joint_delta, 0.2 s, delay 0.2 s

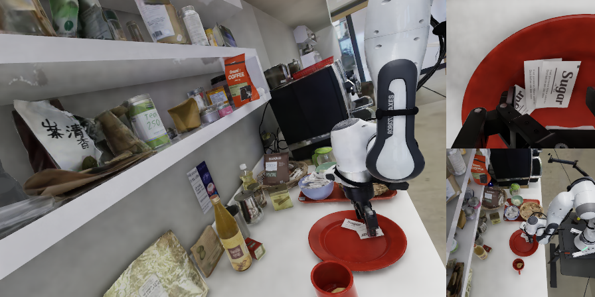R joints 5 25 -7 -145 2 172 -21, 459 -23 28, 5 -3 -100, -32 95 -4, 78. Camera 391 630 548, 57 -80 -21, -80 -48 -36

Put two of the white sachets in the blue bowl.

R499525505511508513506499
